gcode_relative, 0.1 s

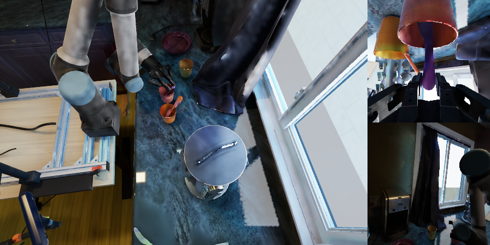R 338 102 144, 64 -64 -42, 71 70 2, 22. Camera 365 -475 892, 3 45 -89, 100 -7 -1

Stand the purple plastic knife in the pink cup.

G91 G1 X0.0 Y0.0 Z0.0 A0.0 B0.0 C0.0 S3.8
